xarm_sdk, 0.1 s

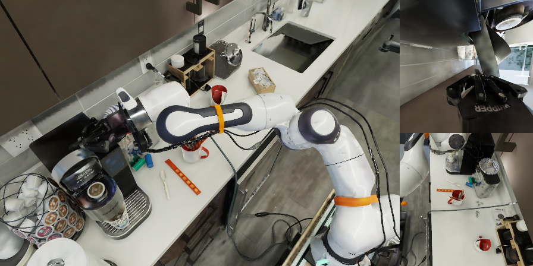R 717 479 428, 30 94 -19, -95 31 3, 0. Camera 187 525 999, 43 -44 -79, -72 -69 -1
arm.set_servo_cartesian([717.2, 478.8, 428.3, 169.8, 79.2, -118.3])
arm.set_gripper_position(1)

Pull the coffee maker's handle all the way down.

arm.set_servo_cartesian([672.1, 477.2, 427.5, 179.6, 75.6, -106.1])
arm.set_gripper_position(0)
